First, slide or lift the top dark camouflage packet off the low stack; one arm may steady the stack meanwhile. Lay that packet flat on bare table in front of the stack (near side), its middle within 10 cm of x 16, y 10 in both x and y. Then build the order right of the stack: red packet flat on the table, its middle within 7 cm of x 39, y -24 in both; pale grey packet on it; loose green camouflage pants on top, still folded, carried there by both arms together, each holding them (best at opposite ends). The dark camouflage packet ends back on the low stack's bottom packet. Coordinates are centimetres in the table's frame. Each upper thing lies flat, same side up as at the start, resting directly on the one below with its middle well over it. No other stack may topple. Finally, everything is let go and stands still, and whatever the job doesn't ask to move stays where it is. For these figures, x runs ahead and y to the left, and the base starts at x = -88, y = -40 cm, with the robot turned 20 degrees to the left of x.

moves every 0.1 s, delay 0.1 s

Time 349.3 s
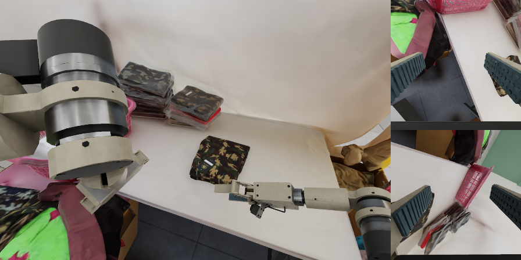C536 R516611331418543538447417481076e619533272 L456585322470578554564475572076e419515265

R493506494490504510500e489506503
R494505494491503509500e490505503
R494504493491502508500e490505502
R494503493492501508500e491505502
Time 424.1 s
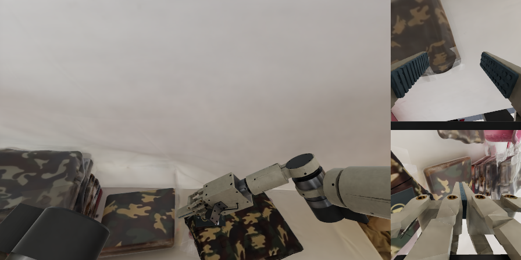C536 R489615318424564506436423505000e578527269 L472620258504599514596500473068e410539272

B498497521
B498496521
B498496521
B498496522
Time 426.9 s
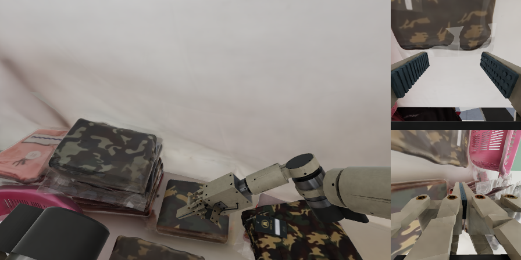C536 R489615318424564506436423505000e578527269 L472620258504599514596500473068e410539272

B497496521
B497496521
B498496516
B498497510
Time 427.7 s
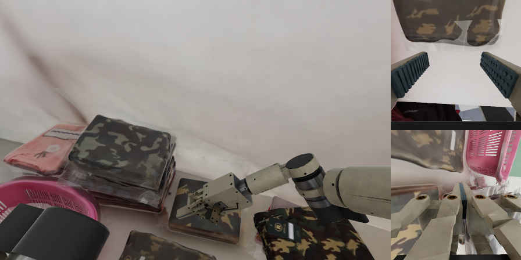C536 R489615318424564506436423505000e578527269 L472620258504599514596500473068e410540272

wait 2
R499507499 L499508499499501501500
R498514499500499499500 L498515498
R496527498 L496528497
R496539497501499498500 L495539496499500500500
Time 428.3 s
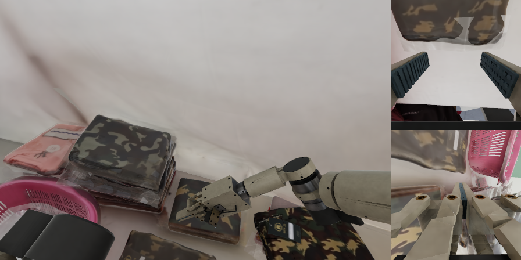C536 R489621318424565505435424505000e577532269 L471627258503599513596500472068e410544272

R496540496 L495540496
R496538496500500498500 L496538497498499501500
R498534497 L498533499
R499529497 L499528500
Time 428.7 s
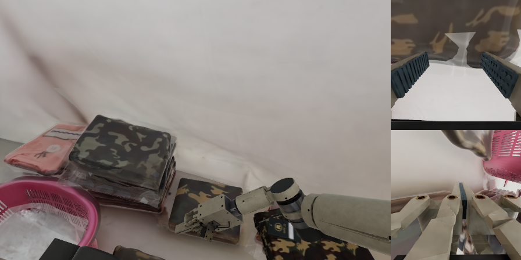C536 R487637317426567505433426504000e574544269 L470643257503599511596500472068e409552272

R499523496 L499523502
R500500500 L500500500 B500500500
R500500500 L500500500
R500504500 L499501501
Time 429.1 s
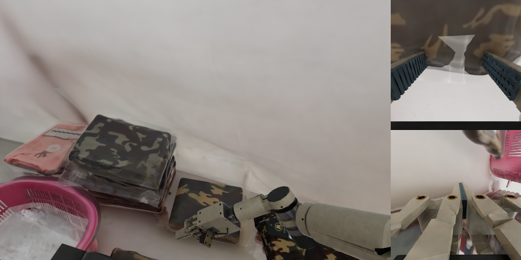C536 R487642316426567505433426504000e573549268 L470645257503599511596500472070e410554271

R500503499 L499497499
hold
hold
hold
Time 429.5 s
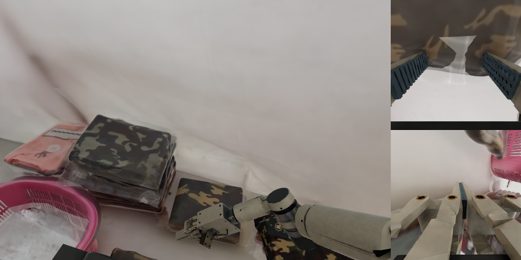C536 R487642316426567505433426504000e573549268 L470645257503599511596501472070e409554272

R499496498 L500495499499500499500
R498493497 L500490498
R493486491 L495486493497500500500
R489481486 L490482487496500501500
R485480482500500499500 L484486480495500501500
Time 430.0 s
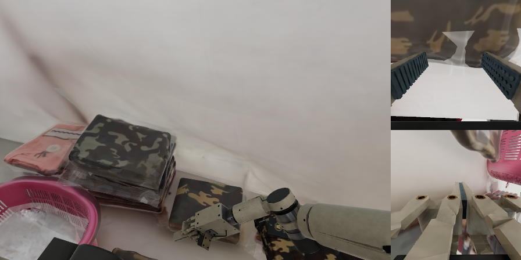C536 R485637312426567505433426504000e573543268 L468638253502600507596500472070e407552272

R483481479500499498500 L480491475494500501500
R486486483 L484495480496500501500
R491491490 L490497488497500501500
R496496495e504497501 L495499494
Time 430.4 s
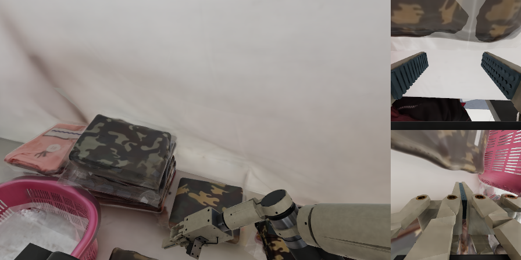C536 R479631305427568505432427504000e571535267 L461636245501600500596499472070e404551273

Re505501502
hold
hold
hold
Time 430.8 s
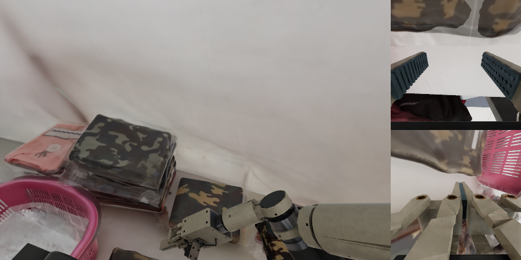C536 R479631305427568505432427504000e571535267 L461636245501600499596499472070e403552273

R499504499 L499505500502500500500
R499508499 L498509500504500500500
R499515499499501500500 L498516501504501499500
R499521499 L499522501503501499500
R499523498 L499523501
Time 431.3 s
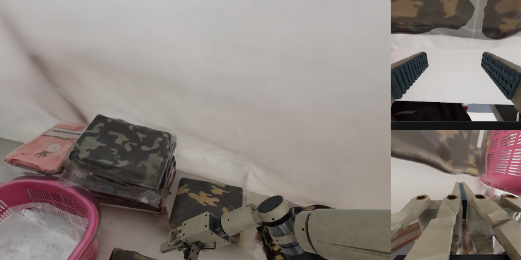C536 R478637305427568505432427505000e571539267 L460642245502600505596500471070e404555272

R499523497 L500523501
R499519496 L501518502
R499515495 L501513504
R499508494e507507503 L501507506
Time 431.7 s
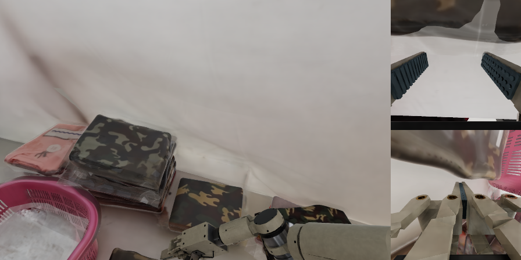C536 R478645303427569505432427505000e571546267 L460650247502600505596500471070e404559271

R498502492e509503504 L501503507
R498500494 L501501505
R498500496 L501500503
hold
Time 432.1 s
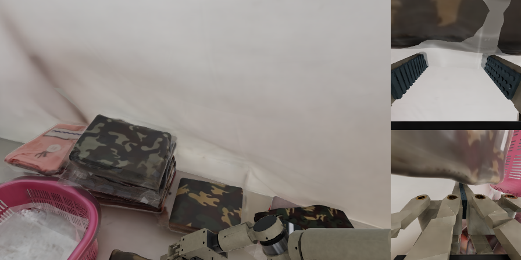C536 R477646301427569505432427505000e572547267 L461651249502600505596500471070e403559271

hold
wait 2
R500499499 L500499501
L501498501
R499492499501499499500 L501492501
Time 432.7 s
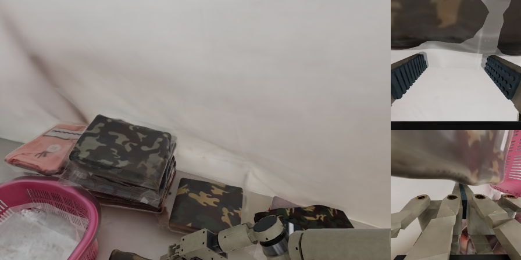C536 R477645301427569505432427505000e573546268 L461651249502600505596500471070e403558272

R499486499 L500486501500499500500
R499479499e508483504 L500479502
R500474499e509479503 L501474502
R500478499 L501480502
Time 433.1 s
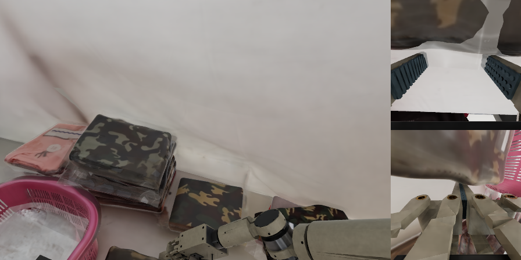C536 R477637301428569505431428504000e574540268 L461642248501600504596500471070e403555272

R499486499 L500486501
R499493499 L500493501
L501498501
hold
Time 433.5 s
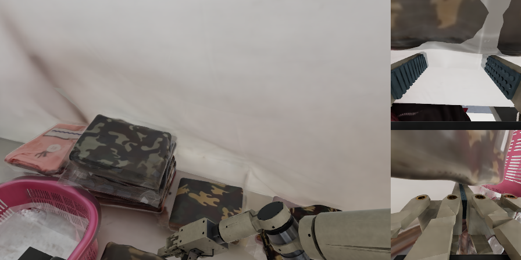C536 R477633301428569505431428504000e575536269 L461639249502600505596500471070e404552273

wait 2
R505500503 L505499505502499500500
R509499507500500501500 L510499510503498500500
R519497515500500502500 L521498518506497499500
R527496521 L530496524508498498500
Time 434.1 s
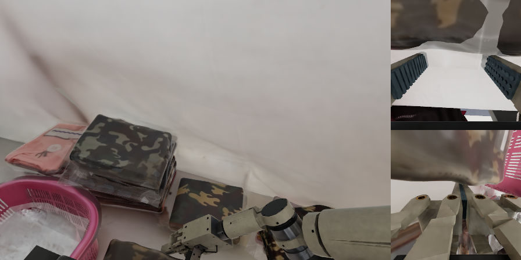C536 R482632305427568506432427505000e578536270 L466638253502600510596501473070e408550272

R531497525500500502500 L532496529509498497500
R532498527 L532498531510499497500
R532500529500502502500 L529499532511500497500
R532501530500503502500 L528500535511501497500
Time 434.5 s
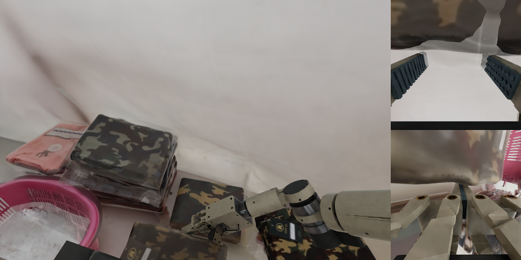C536 R495631317425566507435425506000e586538272 L480637265507597524596500473070e417548270

R532501530500504501500 L525500536510502497500
R531501530500506501500 L522500537511503497500
R529502531500507502500 L518500539511505497500
R528502531500508502500e506509502 L515500540510506496500
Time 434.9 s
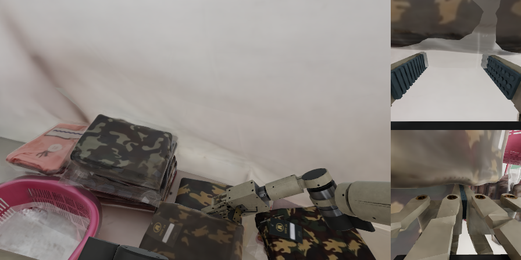C536 R509631331424564514437423511000e592542274 L491638281513591538594500466071e421548269

R527503531500509502500e505507501 L512501541510507496500
R525504529501509501500 L508503541510508496500
R522505527500510501500 L505504540509508495500
R518505524500510501500 L502504537507508496500
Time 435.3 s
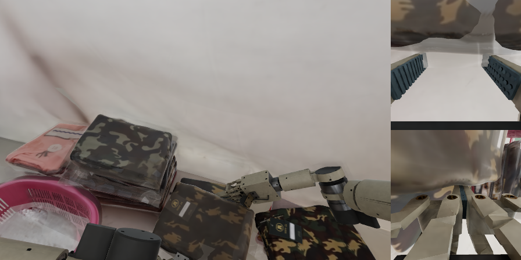C536 R520632345426562525442421520000e595546275 L495639298526584549589500453071e417549270

R516505522501510501500 L500504535507508496500
R514506521501509501500 L499504534507507496500
R509508514500507501500 L498507525504505498500
R507511509500505501500 L498510519503504498500
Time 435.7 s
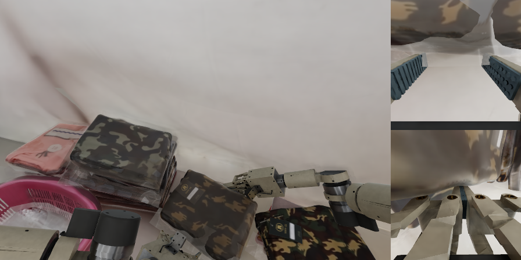C536 R527635354429560537446420528000e597550274 L496641312536577552582501443071e410552272

R503509504 L499508510
R500508499e492507499 L498506503
R499504499e493502499 L500503502
R499502499
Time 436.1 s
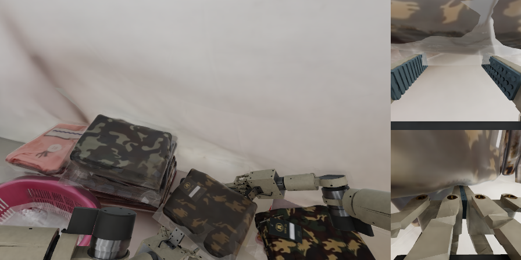C536 R528637356430560538447420528000e596553274 L496644314538576553581501441072e409554272

R499501498
R499501498
hold
hold
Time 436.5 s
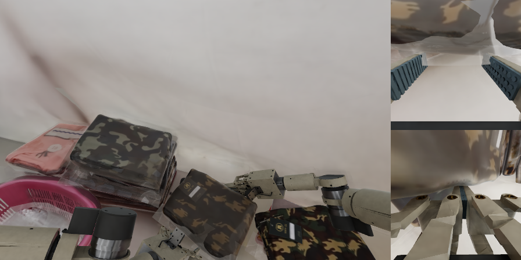C536 R528638356430560538447420528000e596553274 L496644314538576553581501441072e409554272

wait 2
R500500500 L499499499
R500500501500501500500 L498499497
R503496501499502500514 L496496493
R506490501500502500508 L495493489
R511482497500503500526 L492486485
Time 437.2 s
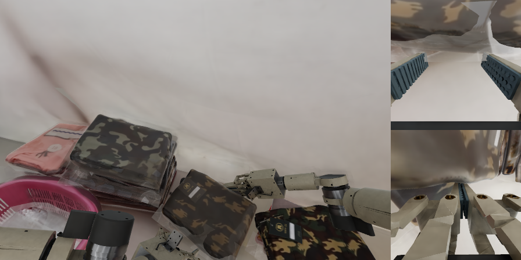C536 R529636356430560539448420530009e598548274 L494642311537576553581501442071e407553272

R514474493500503501520 L489480483500500499500
R514470492501503501538 L489477484
R514470490501503501526 L489476485
R510476493500502501525 L492482489
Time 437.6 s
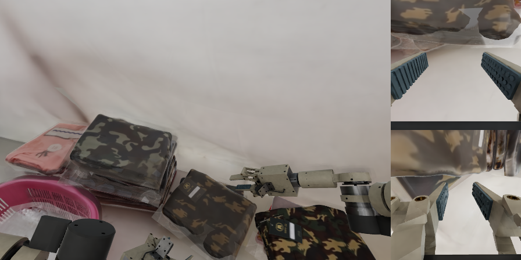C536 R535625352432559543450420532049e605535275 L489633304538576553581500442070e402548273

R507484497500501500512e505482497 L495488493
R503493498500500500507 L498494497
hold
hold
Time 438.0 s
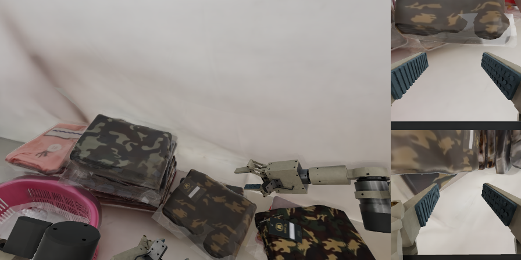C536 R537621351432559543450419532060e609529274 L488630302538576553581500442070e400545274

hold
hold
hold
hold
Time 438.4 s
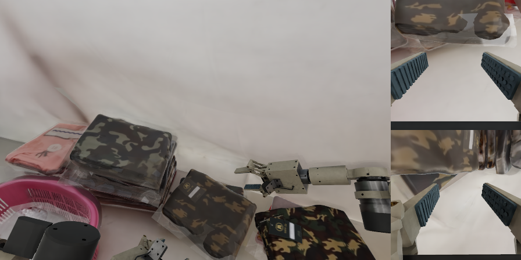C536 R537621351432559543450419532060e609529274 L488630302538576553581500442070e400545274

hold
hold
hold
hold
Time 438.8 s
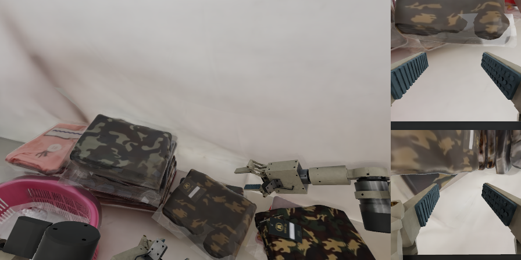C536 R537621351432559543450419532060e608529274 L488630302538576553581500442070e400545274

hold
hold
hold
hold
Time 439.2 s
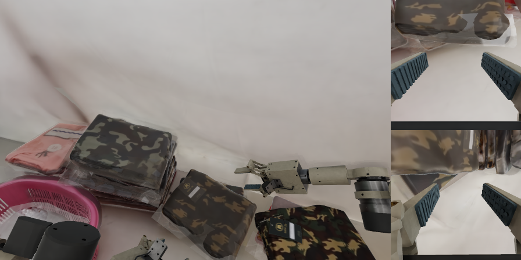C536 R537621351432559543450419532060e608529274 L488630302538576553581500442070e400545274

done
